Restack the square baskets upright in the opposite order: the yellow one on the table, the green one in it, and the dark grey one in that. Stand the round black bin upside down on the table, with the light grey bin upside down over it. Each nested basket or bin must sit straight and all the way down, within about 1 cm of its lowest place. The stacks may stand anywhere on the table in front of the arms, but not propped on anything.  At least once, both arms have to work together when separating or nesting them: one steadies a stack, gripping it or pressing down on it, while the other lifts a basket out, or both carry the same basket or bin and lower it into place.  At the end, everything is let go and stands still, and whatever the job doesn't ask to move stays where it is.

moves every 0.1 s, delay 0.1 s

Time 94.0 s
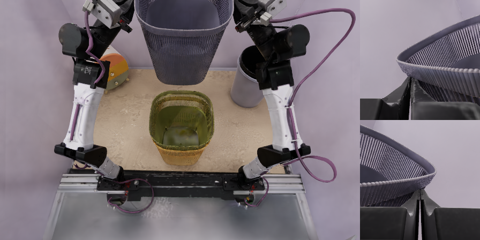C561 R534565380434446552575450543000 L472565380566445551575551457000

R483519471494491492500 L518519471494509508500
R484518465494490492500 L517519465493510509500
R484515458495490492500 L517516459494511508500
R484516467495490492500 L517517468494510508500
R485515462495490492500 L517517463494511508500
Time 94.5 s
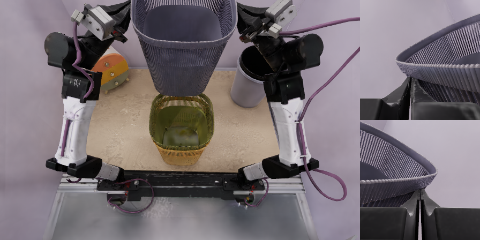C561 R534566367430450551572449547000 L472565368569448551573551454000

R485515460494490492500 L518517460493511508500
R485518471494491492500 L517520472493510508500
R485519467493491492500 L517522469492510508500
R486519468493491493500 L517523470492510508500
R486520477493492493500 L517525481492509508500
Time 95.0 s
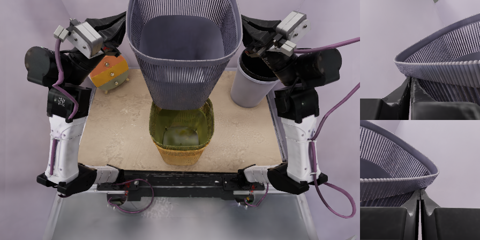C561 R534565353427452549569448551000 L472564353572450548570553451000

R487522478493492493500 L517527483491508508500
R487523482493493493500 L516530488491508508500
R489523486494495494500 L515530492491506508500
R489525490493495494500 L515532497490506507500
R490525495494496495500 L515532501490505507500
